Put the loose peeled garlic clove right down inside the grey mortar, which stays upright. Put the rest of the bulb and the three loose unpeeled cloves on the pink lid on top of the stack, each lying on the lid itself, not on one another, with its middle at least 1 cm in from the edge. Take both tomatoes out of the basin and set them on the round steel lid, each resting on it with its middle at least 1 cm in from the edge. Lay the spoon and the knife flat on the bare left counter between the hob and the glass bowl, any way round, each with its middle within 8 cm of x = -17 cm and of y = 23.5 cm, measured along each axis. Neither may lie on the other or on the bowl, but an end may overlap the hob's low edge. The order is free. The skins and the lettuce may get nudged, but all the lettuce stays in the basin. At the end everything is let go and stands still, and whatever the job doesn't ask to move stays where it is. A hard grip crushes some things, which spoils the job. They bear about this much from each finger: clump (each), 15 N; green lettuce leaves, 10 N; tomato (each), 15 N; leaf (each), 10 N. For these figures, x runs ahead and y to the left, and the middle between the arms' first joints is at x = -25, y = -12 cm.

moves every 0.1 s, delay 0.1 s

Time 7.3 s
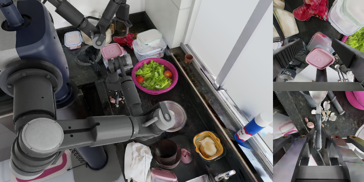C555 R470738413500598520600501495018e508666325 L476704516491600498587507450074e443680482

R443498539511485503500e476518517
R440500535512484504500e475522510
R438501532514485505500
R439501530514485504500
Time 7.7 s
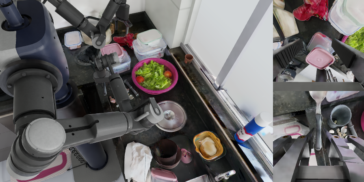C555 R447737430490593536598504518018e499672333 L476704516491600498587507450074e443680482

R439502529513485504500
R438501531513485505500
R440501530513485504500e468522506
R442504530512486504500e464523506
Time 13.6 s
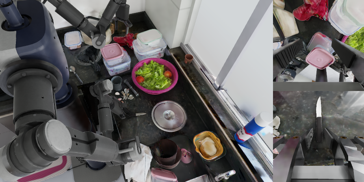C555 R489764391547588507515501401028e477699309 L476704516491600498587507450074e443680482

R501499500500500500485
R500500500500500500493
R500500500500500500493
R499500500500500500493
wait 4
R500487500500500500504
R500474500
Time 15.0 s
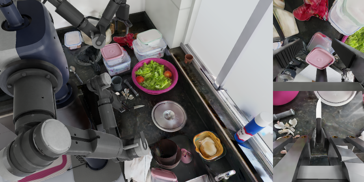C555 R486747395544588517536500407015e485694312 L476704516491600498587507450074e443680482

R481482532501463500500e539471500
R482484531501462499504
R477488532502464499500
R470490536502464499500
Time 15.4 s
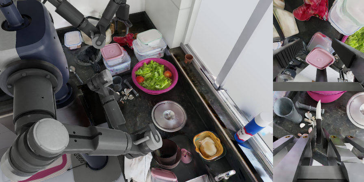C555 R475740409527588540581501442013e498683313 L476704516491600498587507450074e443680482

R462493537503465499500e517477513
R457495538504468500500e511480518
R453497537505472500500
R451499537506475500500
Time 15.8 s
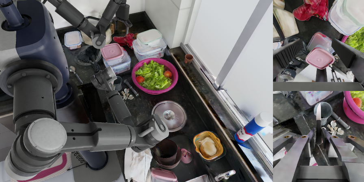C555 R458737425504585552599502490015e504676317 L476704516491600498587507450074e443680482

R449501536505476500500
R449501535505477501500
R448500536505477501500
R450502536505477500500
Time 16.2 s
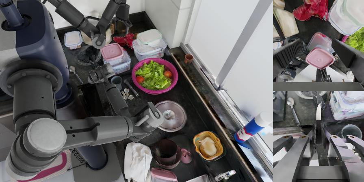C555 R436738440482581556596502528015e499675328 L476704516491600498587507450074e443680482

R452506535504479501500e470508529
R454510534503482501500e463513527
R464521529502490501500
R475530524501496501500
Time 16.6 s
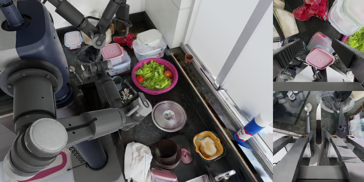C555 R417741455466577554583498555015e488677339 L476704516491600498587507450074e443680482

R484529515
R491525507e469523497
R494520503
R495516500
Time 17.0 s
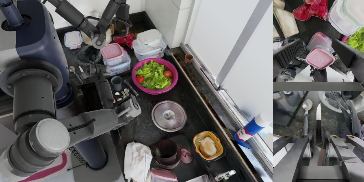C555 R412753461464577553582498558015e477683342 L476704516491600498587507450074e443680482

R499509499
R499502499e495504498
Re496504498
hold
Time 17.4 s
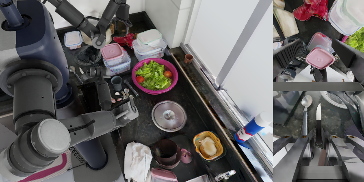C555 R411756461464577553582499557015e474685341 L476704516491600498587507450074e443680482

hold
hold
R500501500500500500516
R500500500500500500516
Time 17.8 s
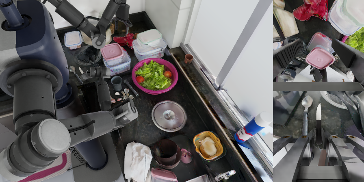C555 R411756461464577553582499557016e473685341 L476704516491600498587507450074e443680482

R500500500500500500512
hold
hold
hold
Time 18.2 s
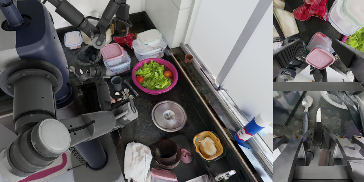C555 R411756461464577553582499557029e474685341 L476704516491600498587507450074e443680482

hold
R505488494
R509476488
R521466480499503499500
R530461472497506499500e527497480
R543472467494510498500e525499477
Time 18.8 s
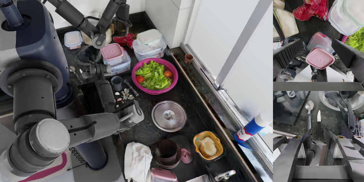C555 R416745454465578552584501554029e481684337 L476704516491600498587507450074e443680482

R551485464491515498500
R554491464490517497500
R556494463490518496500
R555494463490517497500
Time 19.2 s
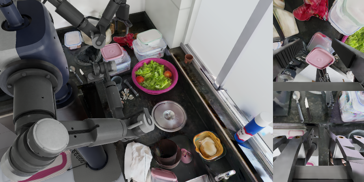C555 R437739438480586546594505533029e491682328 L476704516491600498587507450074e443680482

R554493463489517497500
R556493463489518497500 Le498502506
R554492463490517498500 Le498502506
R553493461491517498500 L500500488500504500473
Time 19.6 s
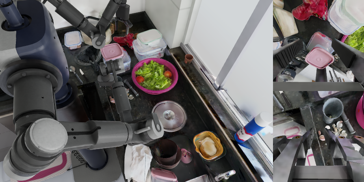C555 R460736422494594535600504506029e500678322 L476704516491600498586506450074e443680481

R552492459491518498500 L502500472499509501473
R550491457492518499540 L504501454499515502481
R549491456494518500540 L505502441498518503500
R547491453495518501534 L506503435498520503500
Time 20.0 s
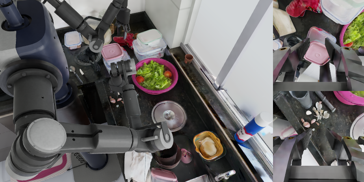C555 R481733403503597523598502478050e507674313 L477704503489599499577508437043e443681475

R546490452495518501515 L506502434499521502500
R545489450496518501506 L502505434499521501500
R544489449497518502500 L499508436499522500500
R543489448497518502500 L494515438500522500500
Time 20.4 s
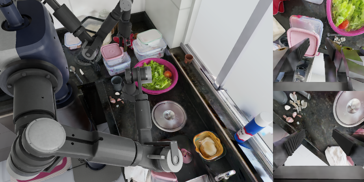C555 R499728383505599515588503453072e513670296 L479706475487599500555508417044e441684466

R543489447497518502500e512479452 L490520440500522500500
R543489447497518502500e511476451 L483526443499522501500
R545489445496518501500 L479531446500521501500
R543489446496518501500 L477534447500521500500e480518500
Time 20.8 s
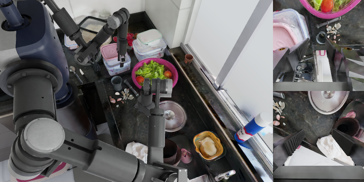C555 R515724361504599509573503432072e517663277 L475714450488599504526507404044e435690463

R543489446497518502500 L475535447499521499500e481516505
R543488446497519502500 L475536453499520498500
R542488445497519502500 L476537452498520497500
R539489449497517501500 L479541464498515497500
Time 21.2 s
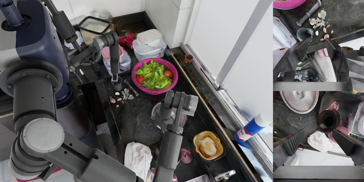C555 R532719340503600504552502415072e517656260 L468728426495600504496503400044e426696462

R537490453497516501500 L482544476498510498500
R527492465498512501500e498483480 L487545488499505500500
R518494476499509501500e499486486 L489544498500502501500
R509497487499504501500 L491535502e474513502
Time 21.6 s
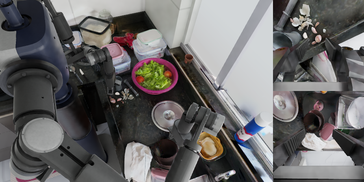C555 R545715323501600500534500406072e515649250 L465745417500600501483501401044e418702466

R503499497 L491528502500500501500e474512495
L490516497
L491506499
L493503499
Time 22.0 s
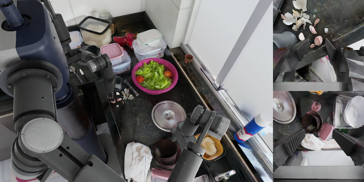C555 R547714321501600500532500405072e515648249 L465754417501600501483501401044e411705466

L494502499
L494502499
L494502499
L496501499
L498501499
hold
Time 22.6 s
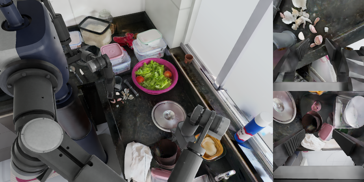C555 R547714321501600500532500405072e515648249 L464754417500600501483501401044e410706466

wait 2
L498508501
L496516501
L496518502
L498516501e483506492
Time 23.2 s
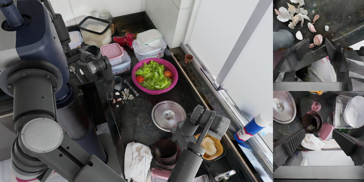C555 R547714321501600500532500405072e515648249 L463758417500600500483500401044e408706467

L499513501e482506487
L497512498
L498507499
hold
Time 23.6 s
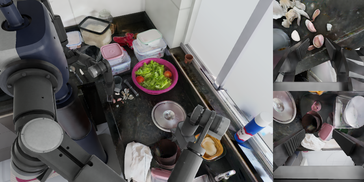C555 R547714321501600500532500405072e515648249 L462764418500600501483501401044e404708465

hold
hold
L501500499499500500500
L501501499
L500502500
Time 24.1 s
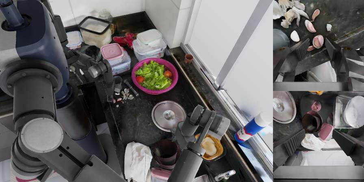C555 R547714321501600500532500405072e515648249 L463764417500600500483500401044e403708464

L500502500e491502492
L500503500e490502490
L499503498
L499502499
